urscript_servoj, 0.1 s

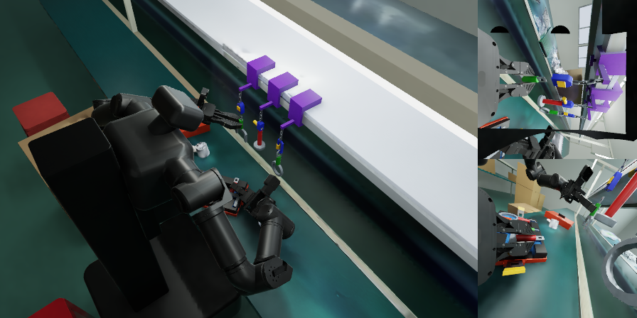R joints 2 -58 28 -122 -90 42 11, 262 -28 56, 4 89 -46, 45 -43 -78, 18. L joints 29 49 12 -134 42 18 -21, 415 158 201, 68 -69 -24, -71 -70 0, 18. Camera -234 -789 1292, 37 54 -76, 82 -57 -1
servoj([0.0307, -1.0074, 0.4943, -2.1365, -1.5679, 0.7323, 0.1908]) # right
rq_move(211) # right
servoj([0.4990, 0.8541, 0.2097, -2.3338, 0.7352, 0.3058, -0.3731]) # left
rq_move(212) # left

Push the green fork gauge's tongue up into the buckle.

servoj([0.0299, -1.0009, 0.4996, -2.1347, -1.5622, 0.7330, 0.1883]) # right
rq_move(255) # right
rq_move(255) # left
